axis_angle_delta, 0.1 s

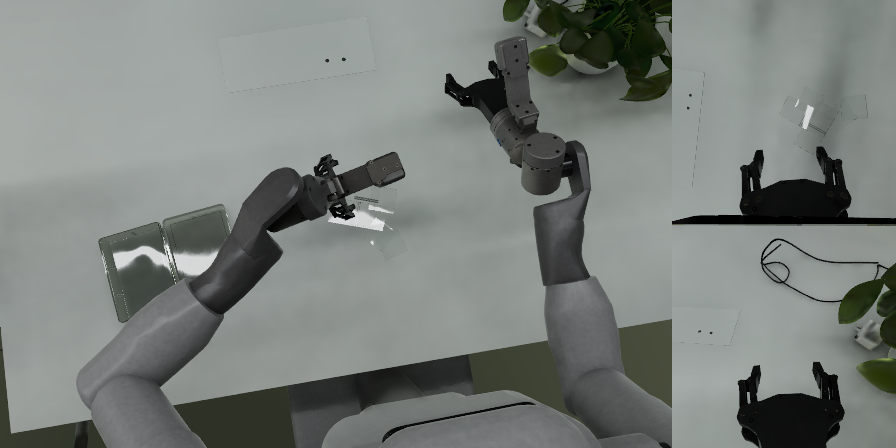R 574 -217 114, 81 13 -58, 14 -99 -2, 72. L 413 40 114, 22 -32 -92, -96 -21 -16, 72. Camera 220 83 1131, 13 -2 -99, -16 -99 0

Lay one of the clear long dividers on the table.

left position: -2.2 -2.9 -1.5; rotation: 0.10 0.39 -0.91 13.7
